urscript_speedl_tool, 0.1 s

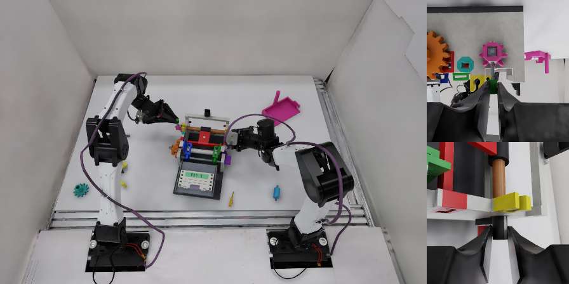R 77 862 572, -78 39 50, 10 -70 71, 18. L -156 824 610, 60 80 -8, 14 -1 99, 11. Camera 946, 0 85 53, 100 0 0

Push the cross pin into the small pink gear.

speedl(in_tool([0.000, 0.000, 0.000, 0.00, 0.00, 0.00]), a=5) # right
rq_move(255) # right
speedl(in_tool([0.003, -0.002, 0.010, 0.00, 0.00, 0.00]), a=5) # left
rq_move(255) # left
